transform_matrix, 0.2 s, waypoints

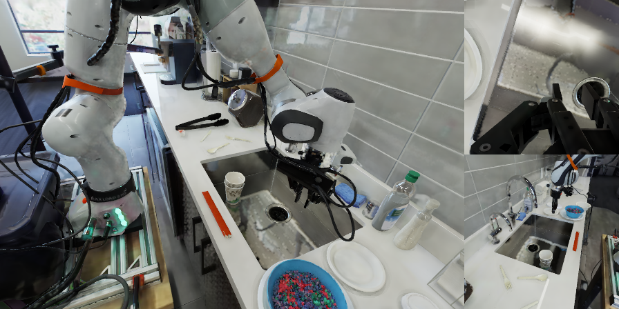R 523 -230 279, 3 5 -100, -40 92 3, 29. Camera 105 -601 774, 35 76 -55, 92 -39 5
matrix: -0.916 -0.400 0.034 0.523 -0.398 0.916 0.051 -0.230 -0.052 0.033 -0.998 0.279; gripper: 0.029

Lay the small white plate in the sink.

matrix: -0.886 -0.464 0.020 0.538 -0.464 0.886 0.010 -0.278 -0.022 0.000 -1.000 0.275; gripper: 0.028
